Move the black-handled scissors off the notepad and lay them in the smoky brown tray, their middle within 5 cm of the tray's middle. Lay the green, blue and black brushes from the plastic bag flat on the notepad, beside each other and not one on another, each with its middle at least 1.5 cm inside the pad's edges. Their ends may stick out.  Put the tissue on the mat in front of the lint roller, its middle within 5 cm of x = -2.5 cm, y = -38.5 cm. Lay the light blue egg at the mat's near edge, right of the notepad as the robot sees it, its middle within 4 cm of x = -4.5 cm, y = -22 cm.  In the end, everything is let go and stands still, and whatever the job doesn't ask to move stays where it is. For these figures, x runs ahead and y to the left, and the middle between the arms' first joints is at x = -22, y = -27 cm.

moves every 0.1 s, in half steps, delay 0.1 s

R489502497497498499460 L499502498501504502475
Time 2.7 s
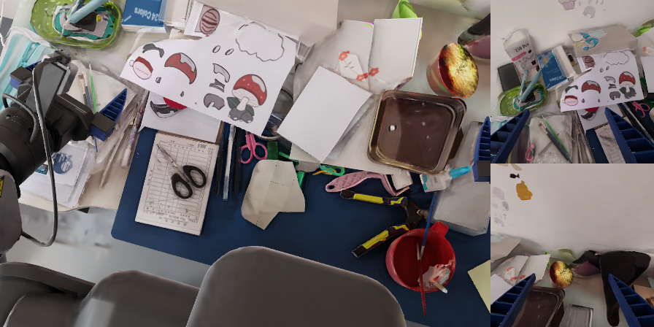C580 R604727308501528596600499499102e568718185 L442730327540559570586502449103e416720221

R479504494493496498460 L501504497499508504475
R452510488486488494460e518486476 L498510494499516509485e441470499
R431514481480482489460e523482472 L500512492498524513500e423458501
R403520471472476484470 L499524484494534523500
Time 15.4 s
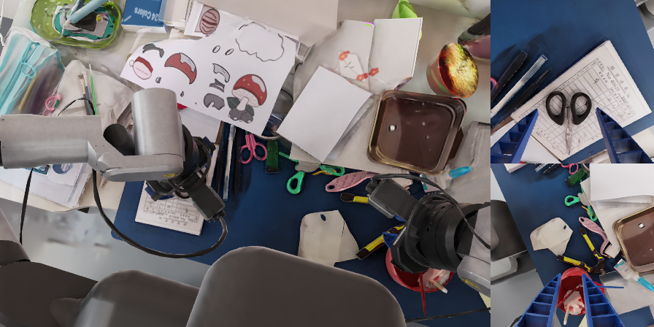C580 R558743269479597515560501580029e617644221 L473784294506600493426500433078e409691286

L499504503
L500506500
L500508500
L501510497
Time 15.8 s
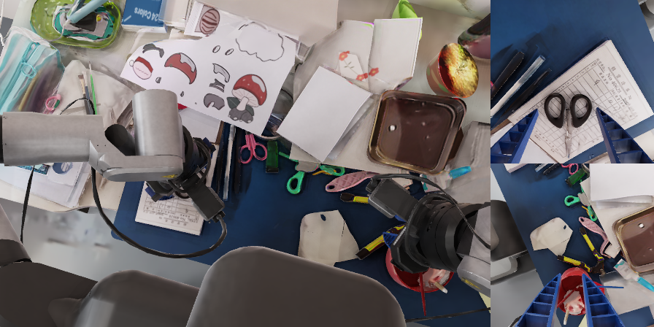C580 R558743269479597515560501580029e617644221 L473786294506600493426500433078e410690287

L499510498
L499510498
L499510498
L500500500
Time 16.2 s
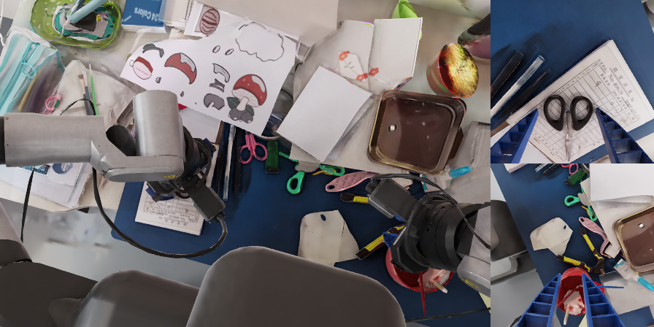C580 R558743269479597515560501580029e617644221 L473787294506600493426500433078e410690287

hold
hold
L500498500
L500496500
L500496500
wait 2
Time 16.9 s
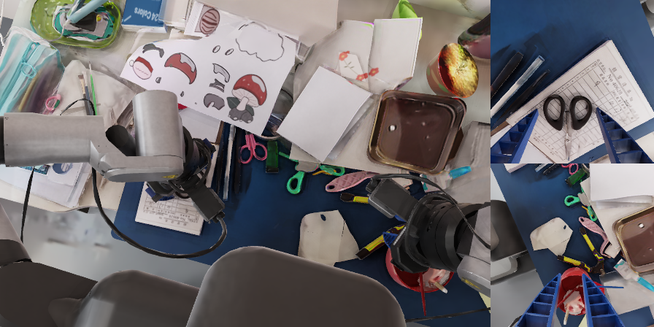C580 R558743269479597515560501580029e617644221 L473786294506600493426500433078e410690287

hold
L500500500500500500482
L500504500500500500482
L500504500500500500490
L500502500500500500495
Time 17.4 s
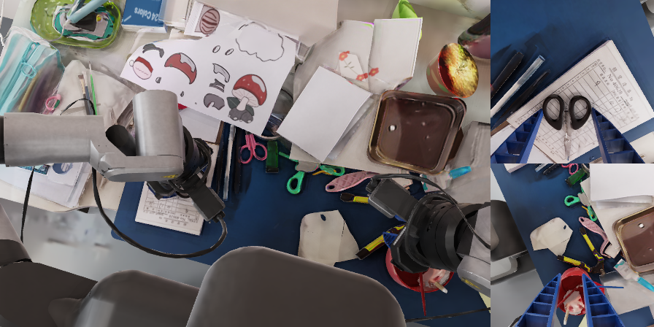C580 R558743269479597515560501580029e617644221 L473786294506600493426500433065e410690287

L500502500500500500495
L500502500500500500495
L501490497500498500505
L505478494
L524460482500494500500
L539446469500490500500
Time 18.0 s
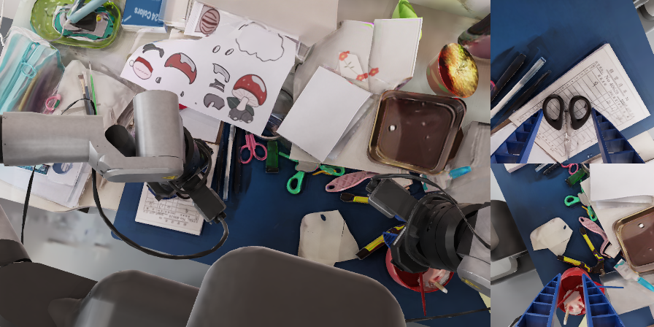C580 R558743269479597515560501580029e617644221 L473783293506600493427499431065e411690287

L564464451501490497500
L580486440501488497500
L588500427499490498500e581530519
L586504427500490500500e590524520
